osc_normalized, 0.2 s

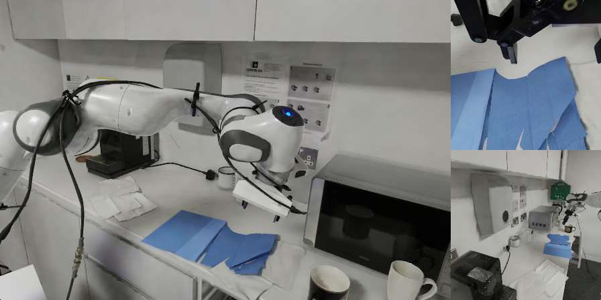R 644 -329 166, 23 34 -91, 43 -88 -22, 88. Camera 71 -788 583, 65 70 -30, 74 -67 4

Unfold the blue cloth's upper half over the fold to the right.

[0.001, 0.005, 0.002, 0.000, 0.000, 0.000, -1.00]
